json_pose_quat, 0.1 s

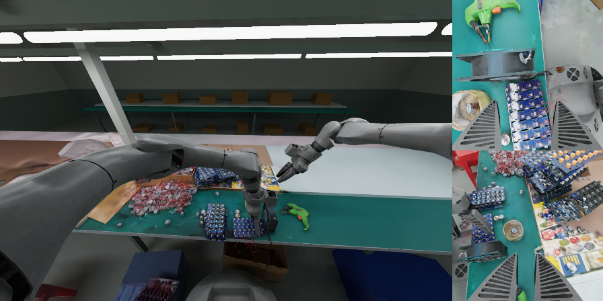R 565 -272 210, 11 46 -88, 97 -23 0, 32. L 398 -128 79, -3 -19 -98, -99 13 0, 106. Base. Camera 48 24 726, 84 0 -54, 0 -100 -1
{"right": {"position": [0.565, -0.272, 0.210], "rotation": [0.152, -0.761, -0.601, -0.190], "gripper": 0.032}, "left": {"position": [0.398, -0.128, 0.079], "rotation": [0.072, 0.655, -0.749, 0.062], "gripper": 0.106}, "base": [0.000, 0.000, 0.000]}

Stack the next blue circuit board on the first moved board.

{"right": {"rotation": [0.152, -0.762, -0.600, -0.191]}, "left": {"position": [0.403, -0.092, 0.087], "rotation": [0.064, 0.562, -0.823, 0.053], "gripper": 0.108}}
